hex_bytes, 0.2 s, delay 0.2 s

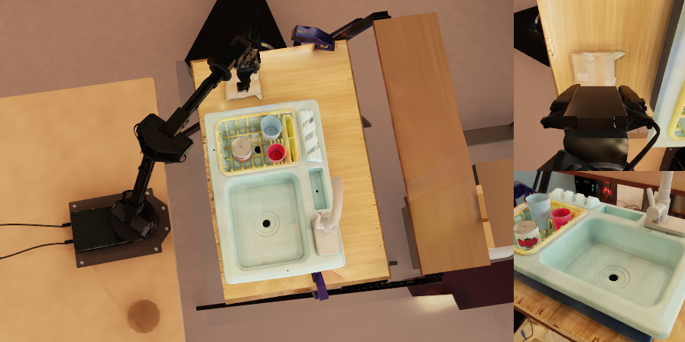R -44 1308 490, -4 100 -4, 14 -3 -99, 51. Camera 1381, -1 98 20, 100 1 0

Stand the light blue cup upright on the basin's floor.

8CFA097287B47F57F63E3
